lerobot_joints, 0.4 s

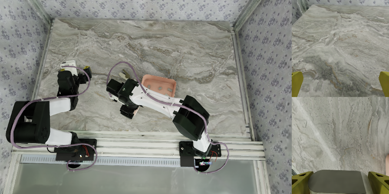R joints 60 115 91 -65 -1 -3, 185 27 67, -1 0 -100, 90 -44 -1, 66. L joints -1 90 22 42 -7 -3, 384 332 72, 89 14 -43, 15 -99 -2, 93. Camera -31 -37 909, 31 0 -95, 3 -100 0
{"right_j1.pos": 60.3, "right_j2.pos": 115.0, "right_j3.pos": 90.6, "right_j4.pos": -65.4, "right_j5.pos": -0.5, "right_j6.pos": -3.1, "right_grip.pos": 71, "left_j1.pos": -0.9, "left_j2.pos": 90.0, "left_j3.pos": 22.4, "left_j4.pos": 41.9, "left_j5.pos": -7.1, "left_j6.pos": -2.8, "left_grip.pos": 100}

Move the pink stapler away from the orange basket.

{"right_j1.pos": 62.8, "right_j2.pos": 114.0, "right_j3.pos": 81.6, "right_j4.pos": -55.0, "right_j5.pos": -0.6, "right_j6.pos": -1.8, "right_grip.pos": 48, "left_j1.pos": -0.9, "left_j2.pos": 90.0, "left_j3.pos": 22.4, "left_j4.pos": 41.9, "left_j5.pos": -7.1, "left_j6.pos": -2.8, "left_grip.pos": 100}
